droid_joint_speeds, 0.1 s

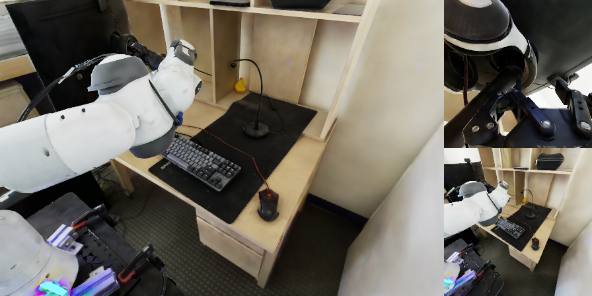R joints -29 83 74 -79 44 123 -67, 676 420 345, -9 95 31, -53 -31 79, 58. Camera 91 -471 621, 62 45 -65, 58 -81 -2

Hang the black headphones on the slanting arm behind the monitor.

[-0.14, -0.07, -0.01, -0.11, 0.03, -0.05, -0.01, 0.00]
